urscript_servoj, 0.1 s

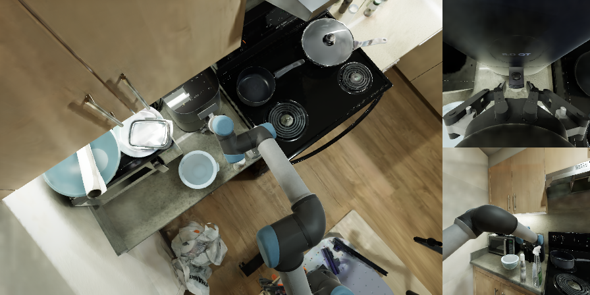R joints -196 -36 59 -135 -86 -9, 894 -101 147, 37 -4 -93, -11 -99 0, 49. Camera 592 99 1371, 14 -13 -98, -65 -76 0
servoj([-3.4208, -0.6214, 1.0332, -2.3570, -1.5079, -0.1615])
rq_move(108)

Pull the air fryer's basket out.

servoj([-3.4209, -0.6128, 1.0253, -2.3584, -1.5073, -0.1612])
rq_move(135)
